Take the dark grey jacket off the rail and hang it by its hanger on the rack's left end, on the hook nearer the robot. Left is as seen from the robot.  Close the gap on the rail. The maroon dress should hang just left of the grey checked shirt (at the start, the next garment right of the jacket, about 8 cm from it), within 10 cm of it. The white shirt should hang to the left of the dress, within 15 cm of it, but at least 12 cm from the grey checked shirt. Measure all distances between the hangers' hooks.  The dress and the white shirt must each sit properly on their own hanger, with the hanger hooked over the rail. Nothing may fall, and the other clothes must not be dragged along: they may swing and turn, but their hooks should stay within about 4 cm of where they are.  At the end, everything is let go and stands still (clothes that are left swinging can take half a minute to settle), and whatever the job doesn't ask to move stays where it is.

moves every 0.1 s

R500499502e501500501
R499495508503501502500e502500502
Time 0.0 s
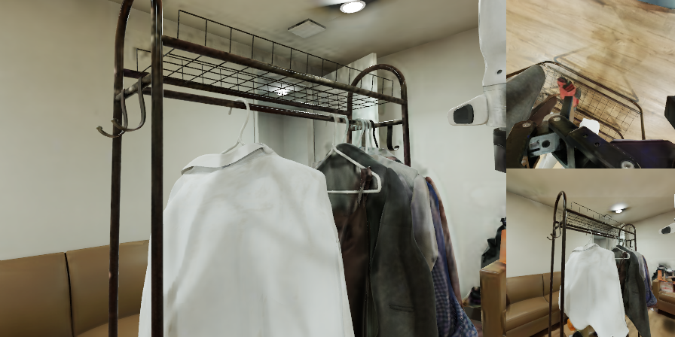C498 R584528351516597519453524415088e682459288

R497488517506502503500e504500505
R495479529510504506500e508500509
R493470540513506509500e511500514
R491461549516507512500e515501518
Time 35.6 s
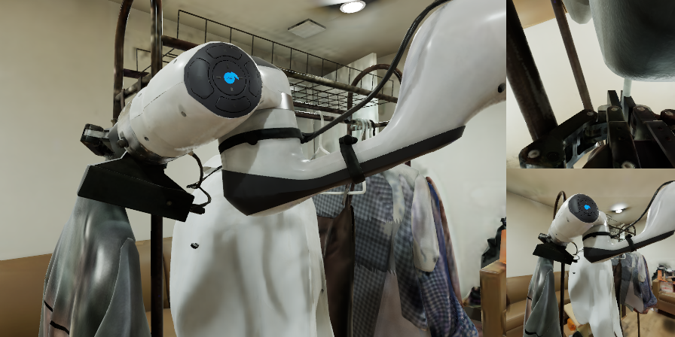C498 R440489392439514578423470445008e594482324

R503507497
R502507497
R502507498
R501507499
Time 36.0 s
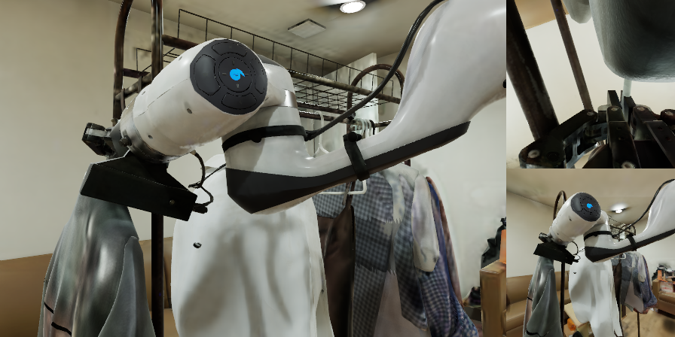C498 R440489392438514577423470444008e595481324

R500507500
R500507501
R499507501
R499507501
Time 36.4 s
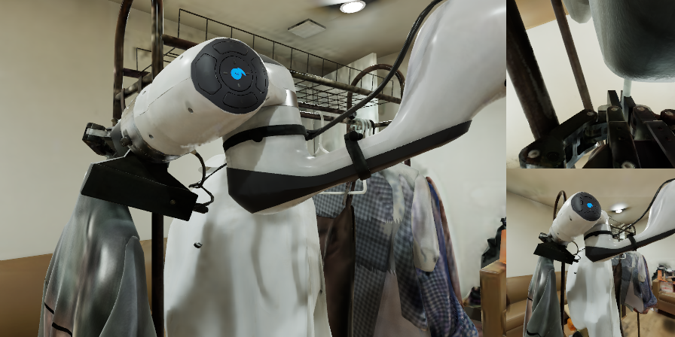C498 R440489391438515577423470444008e595481323

R499507501
R499507501
R499507501
R499507501
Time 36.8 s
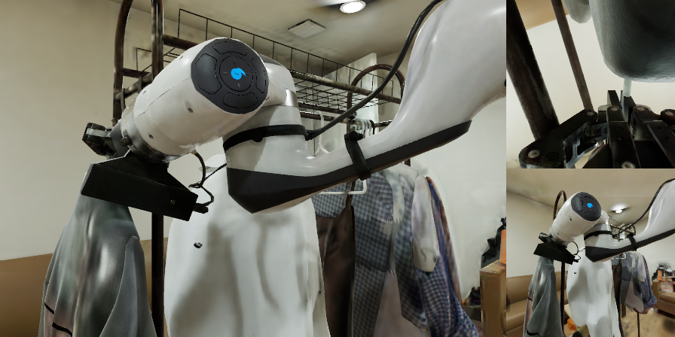C498 R440489391438515577423470444008e595481323

R499507501
R499507501
R499507501
R498503499499501499514
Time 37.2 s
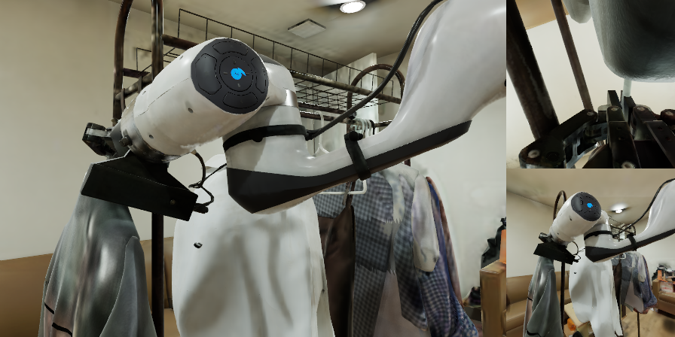C498 R440489391438515577423470444008e595481323

R496500497499501499512
R496500497499501499512
R496495499
R501492494
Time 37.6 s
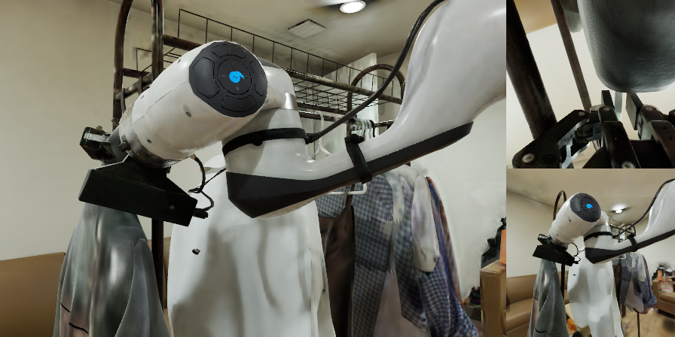C498 R440491391439516577422470445020e595481323

R506491487
R514489477
R521484470503500500500
R532477463506500497500
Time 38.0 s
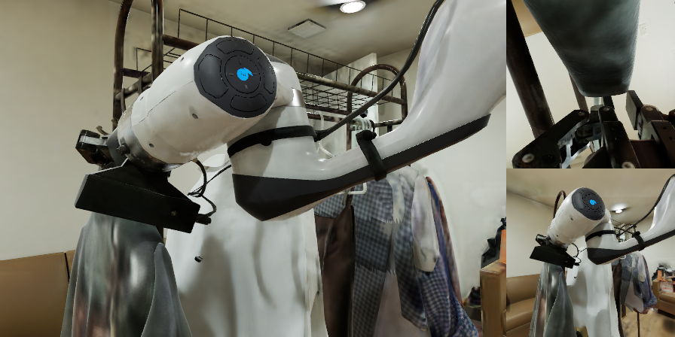C498 R442493384438517576423471444020e598477320

R542472459509500494500
R554467462510501492500
R563463466510501491500
R577458474509502491500
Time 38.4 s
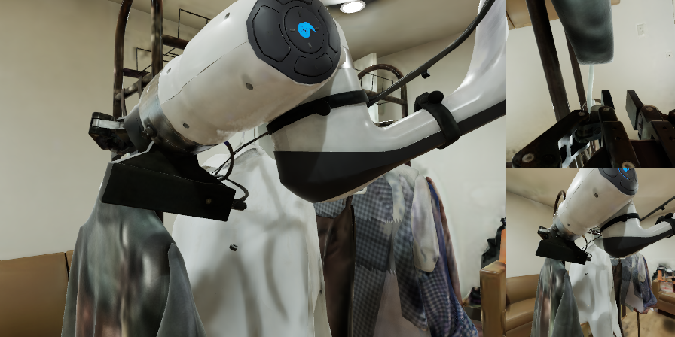C498 R454488372438515577422480441020e611466315

R587454481509503491500
R590452487509503491500
R589452489508503491500
R573459492507502493500
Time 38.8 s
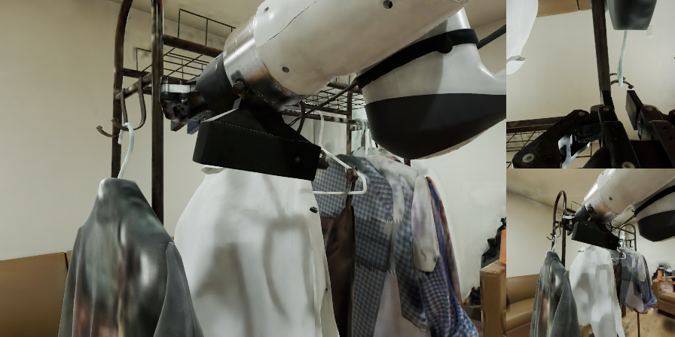C498 R474479368441516579419488442020e630456313

R557465494506502494500
R535473498505502496500
R518478500505502497500
R506480502505502498500
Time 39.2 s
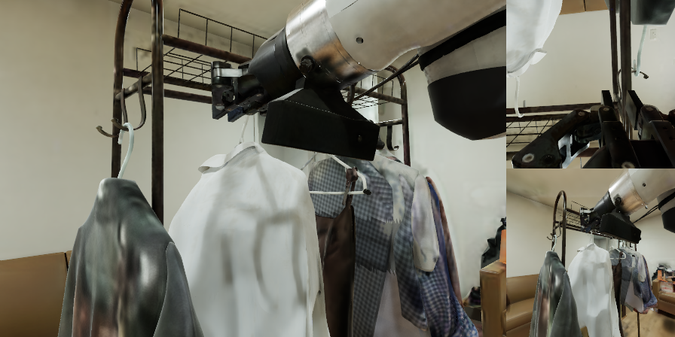C498 R489476366442517580419492442020e644452314

R500479502505501499500
R497476502505501499500
R497474502505501500500
R496475502504501500500
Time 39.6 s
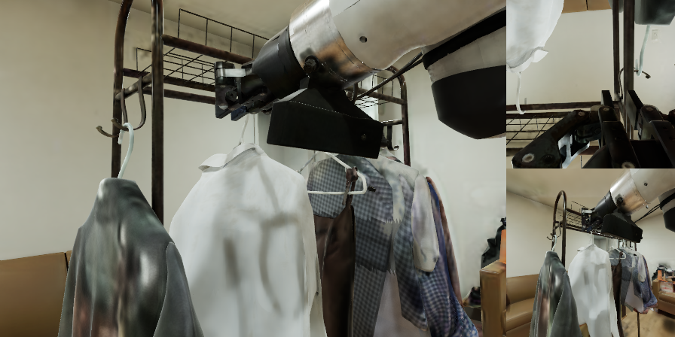C498 R490474366442516580418494443020e645452314

R495480501503501501500
R495489501
R495497501
R496502501
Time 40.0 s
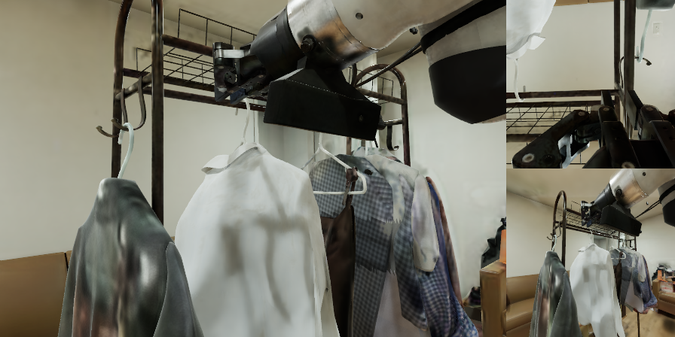C498 R490470366443514581418495443020e645452314

R496504501
R496503501
R497502501
hold
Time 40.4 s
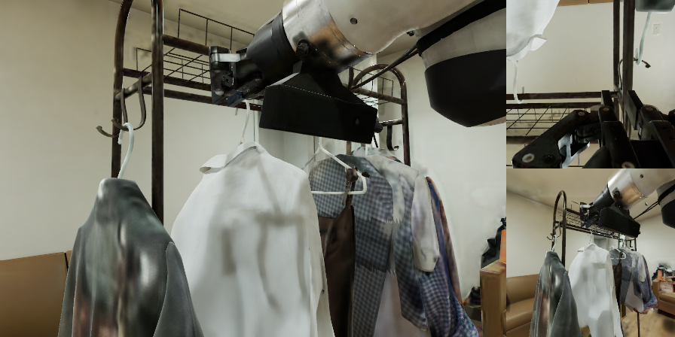C498 R489471366443514581418496443020e644453313

hold
hold
hold
hold
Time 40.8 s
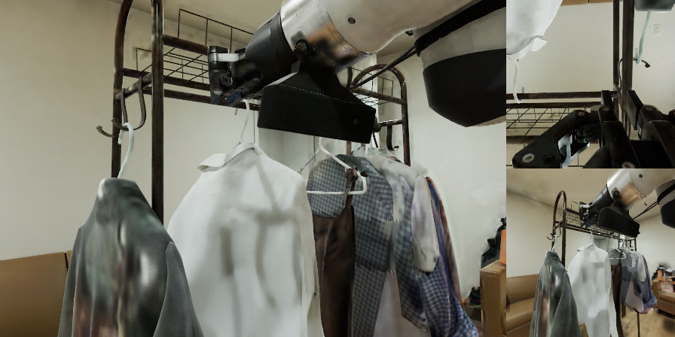C498 R489470366443514581418495443020e644453313

R505494505e504499501
R515477516502501502500e513498504
R532453534505503503500e527498509
R554430555508504504500e544497517
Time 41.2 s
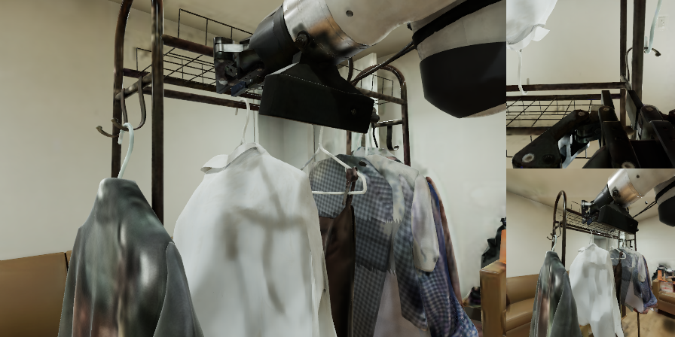C498 R492463372445510583417495445020e646452315

R577415574509506504500e561499526
R564437555506504503500e552500522
R576445564505504502500e560505530
R585458577504504500500e564512539
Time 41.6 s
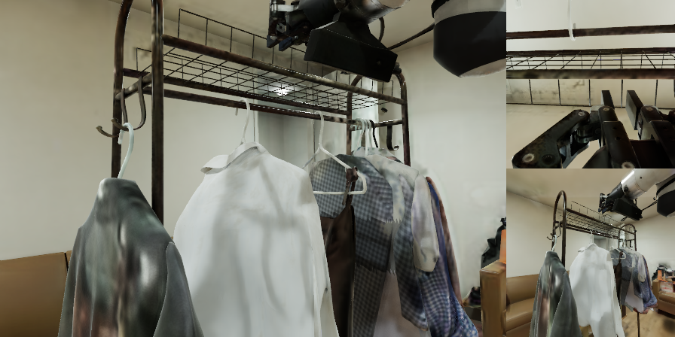C498 R512439395452499588412494452020e660453321

R600474600502506499500e572521552
R578492576499503498500e559519544
R577515581495502497500e560527552
R568540582493500495500e557536559
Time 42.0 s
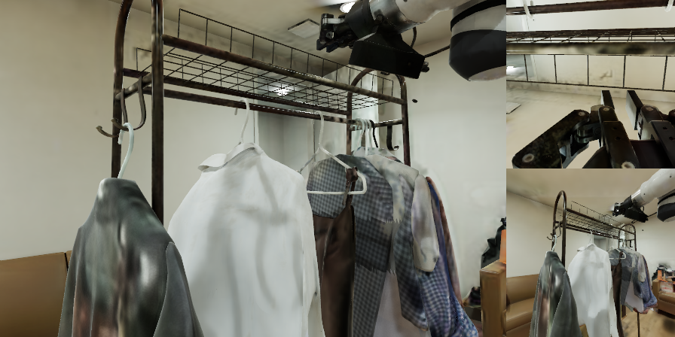C498 R537430423461496592408494461020e673456331

R564563592491500493500e553545567
R556584592489498491500e549552571
R538596577488495491500e542555568
R518591553489493492500e532551559
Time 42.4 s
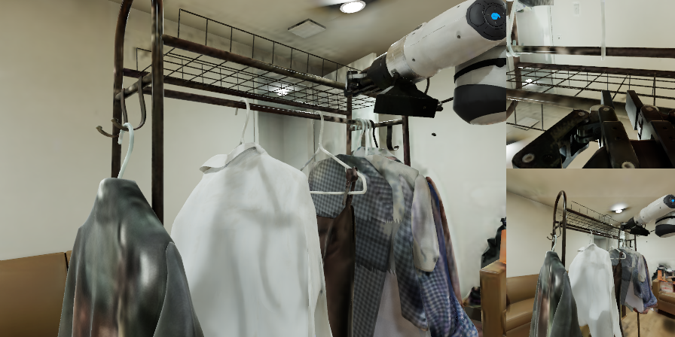C498 R559447454469505595405498469020e685466346

R500570528491491494500e522541545
R489543507494491497500e513529531
R486522496497492498500
R486511492499493499500
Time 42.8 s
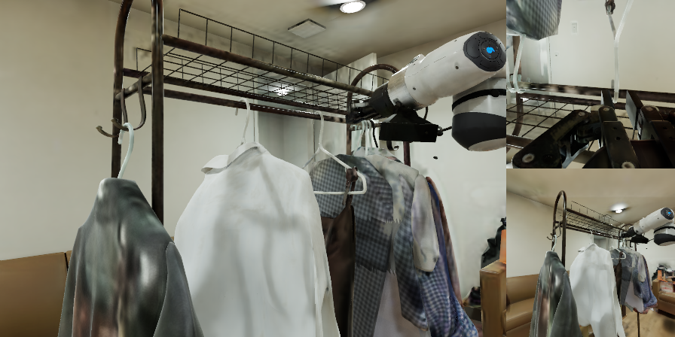C498 R562462463467513593406500467020e689474356

R488509492499494499500
R489509493499495499500
R489510493499495499500
R491509494499495499500
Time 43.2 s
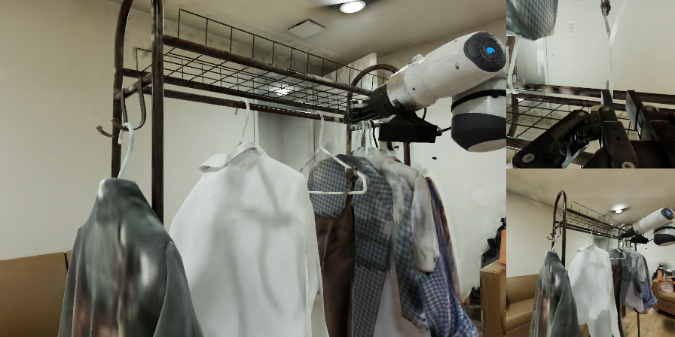C498 R561463462465513593406500465020e690475356

R494507496499496500500
R497505499
R500503501
hold
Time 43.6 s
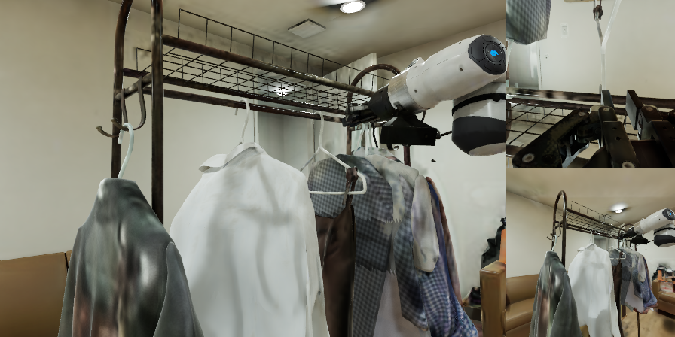C498 R560465461462514591408500462020e691477358

hold
hold
hold
hold
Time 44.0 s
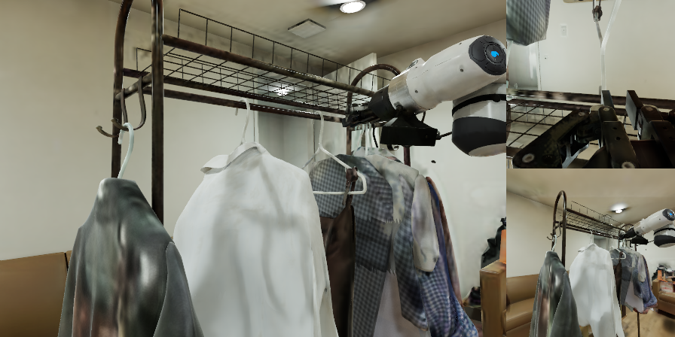C498 R559465461462514591408500461020e691477358

hold
hold
hold
hold
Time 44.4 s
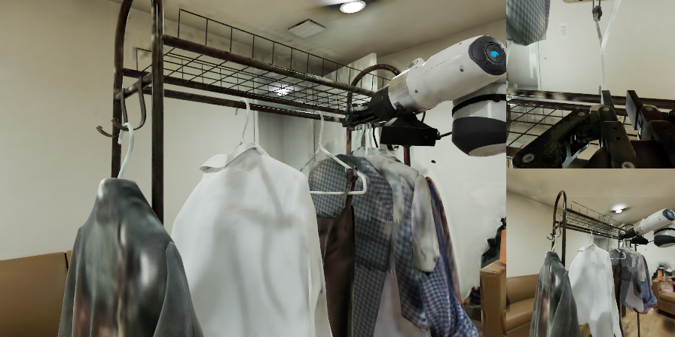C498 R559465461462514591408500461020e691477358

hold
hold
hold
hold
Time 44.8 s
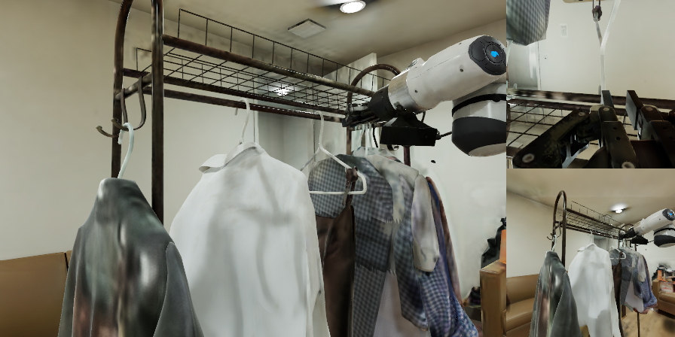C498 R559465461462514591408500461020e691477358

hold
R501499501
R501499502
R502499502
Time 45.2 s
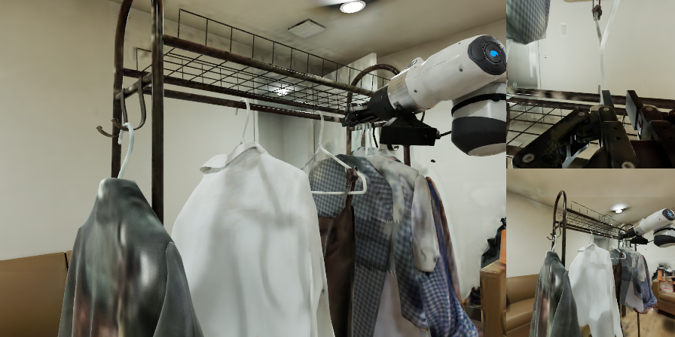C498 R559464461462514591408500462020e690477358

R502499502
R501500501
hold
hold
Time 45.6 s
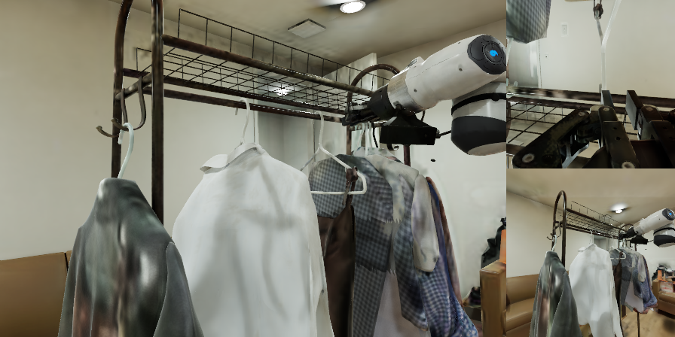C498 R559464461462514592408500462020e690477358

hold
hold
hold
hold
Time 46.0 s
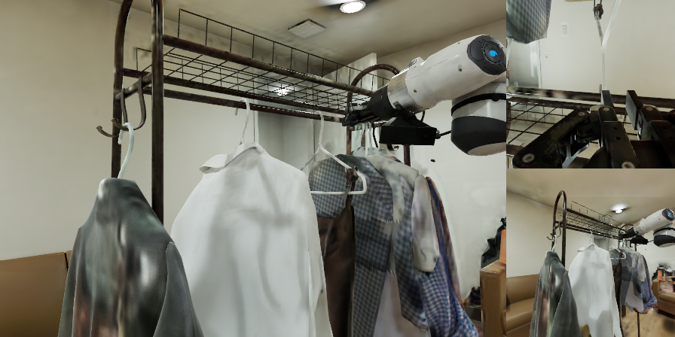C498 R559464461462514592408500462020e690476358

hold
hold
hold
hold
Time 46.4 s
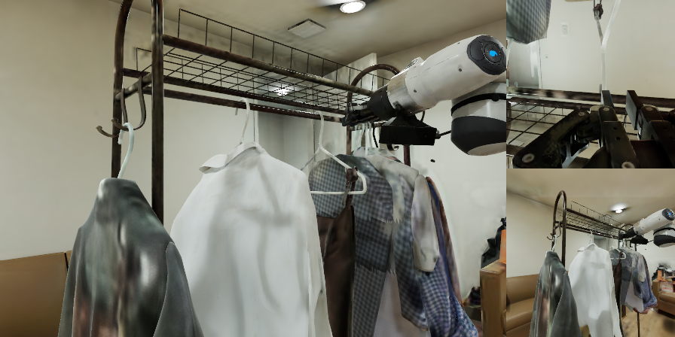C498 R559464461462514592408500462020e690476358

hold
hold
hold
hold
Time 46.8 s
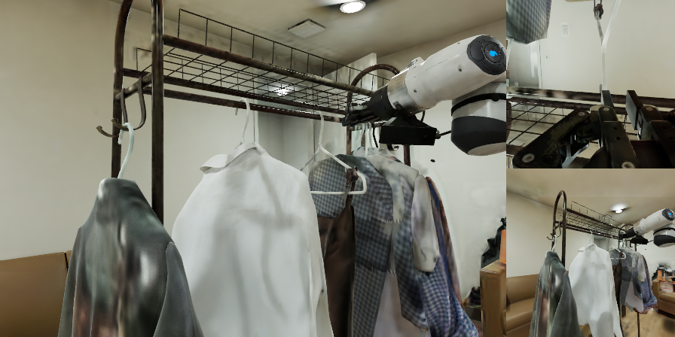C498 R559464461462514592407500462020e690476358

hold
hold
hold
hold
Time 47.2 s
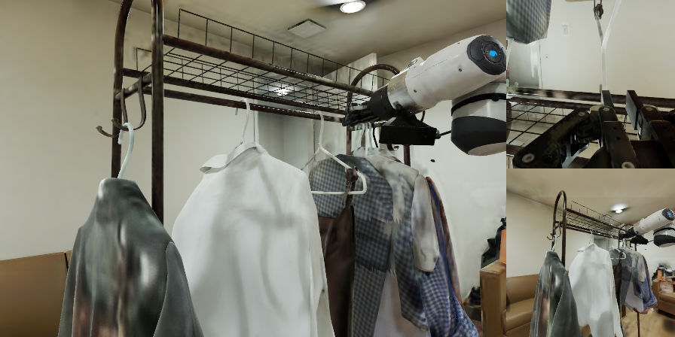C498 R559464461462514592407500462020e690476358

hold
hold
hold
hold
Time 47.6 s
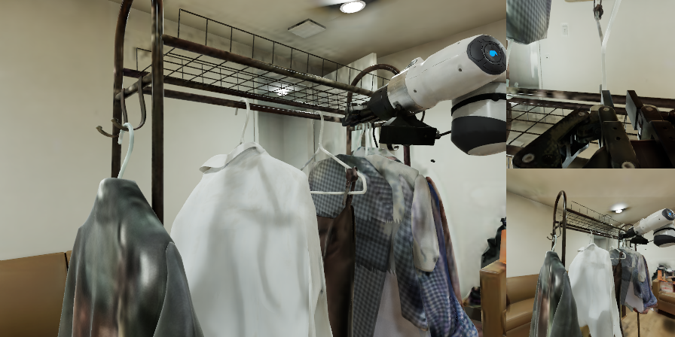C498 R559464461462514592407500462020e690476358

hold
hold
hold
hold
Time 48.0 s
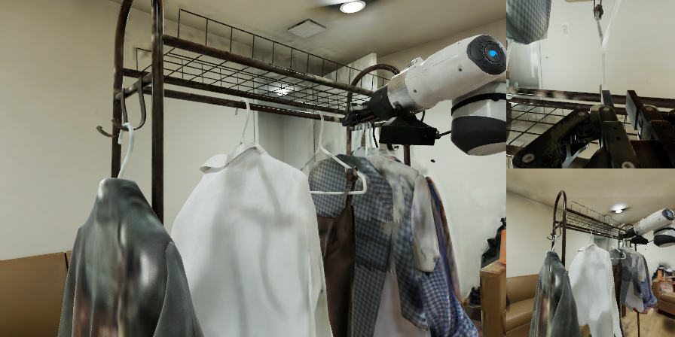C498 R559464461462514592407500462020e690476358

hold
hold
hold
hold
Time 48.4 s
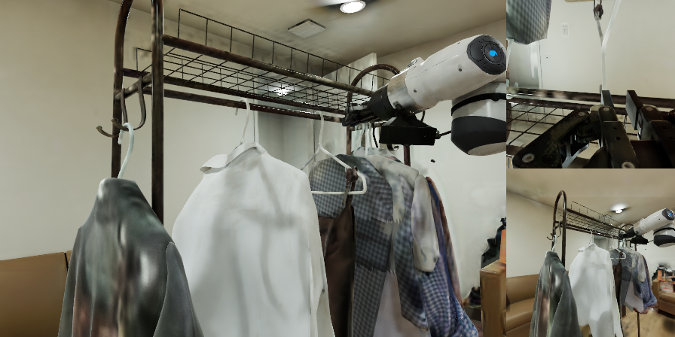C498 R559464461462514592407500462020e690476358

hold
hold
hold
hold
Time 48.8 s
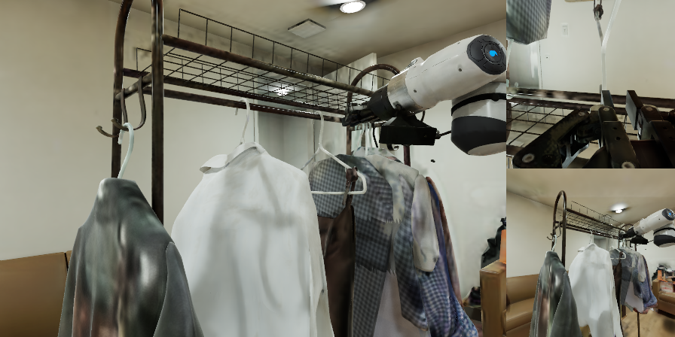C498 R559464461462514592407500462020e690476358

hold
hold
hold
hold
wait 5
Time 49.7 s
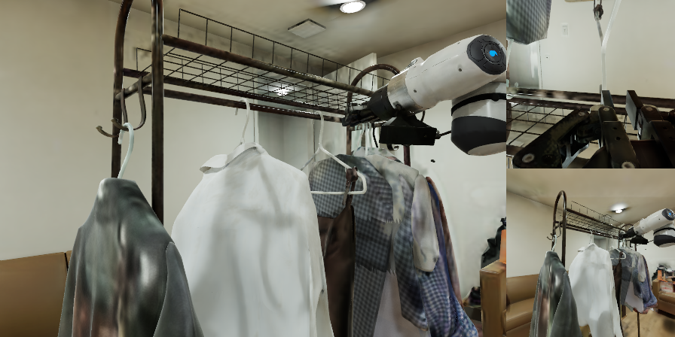C498 R559464461462514592407500462020e690476358

R497501509500501500520
R493502518500502500520
R485504538500504500518
R476503555500505500508
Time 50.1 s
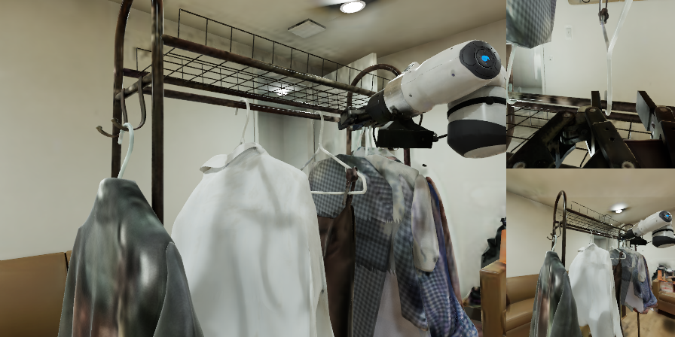C498 R559467466465515592407500464040e687476360

R470500561501505501500
R468496561502504501500
R471492555503502501500
R475490551503501500500
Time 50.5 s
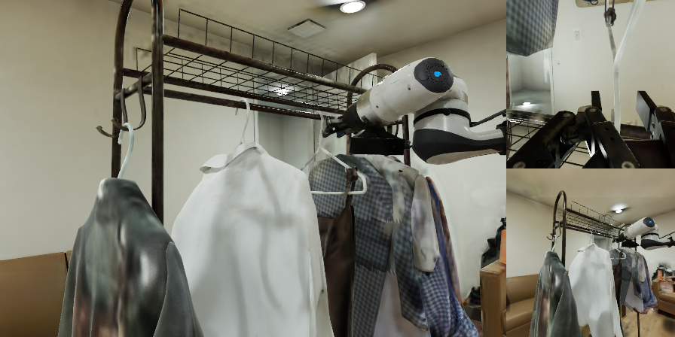C498 R553469480469516594405499469040e676478367

R479491545
R481493541503498499500
R483496529502497499500
R486500520501497499500
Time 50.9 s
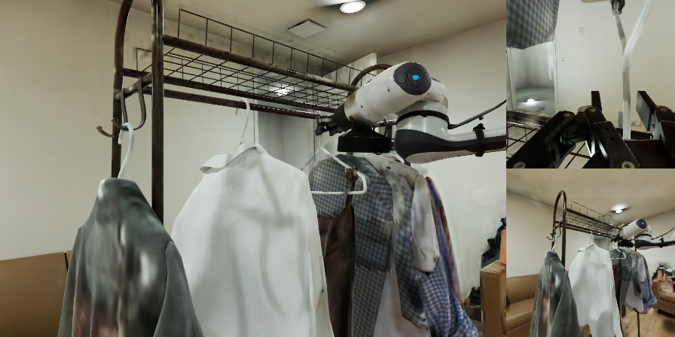C498 R550466491472515595404499472040e667480371

R487502513501497499500
R488503509501496499500
R488503507501496499500
R489503506501496499500
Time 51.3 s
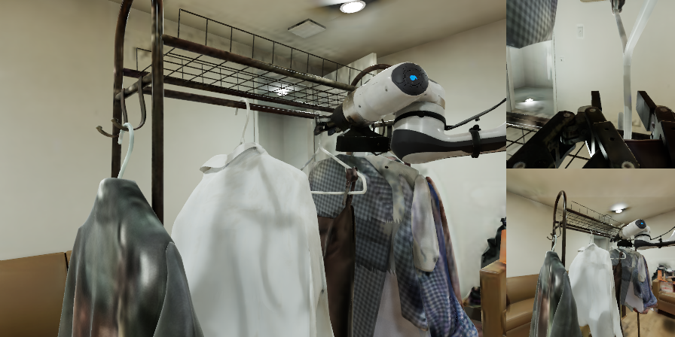C498 R549466493471515595404500471040e666482373

R490504506
R493503504
R496502502
hold
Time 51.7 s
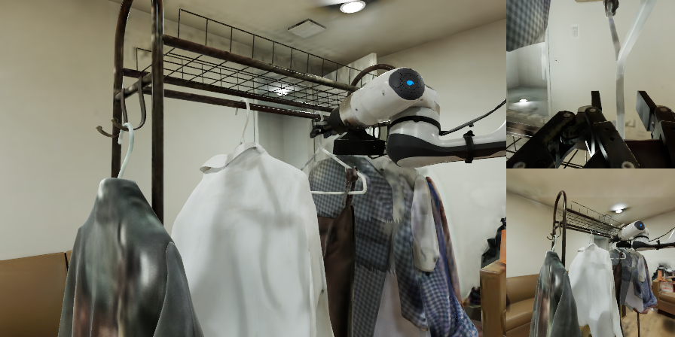C498 R547467494468515594405500468040e665484375

R501497499
R502496498
R502497498
R501498498
R501498498
R501498498
R501498498
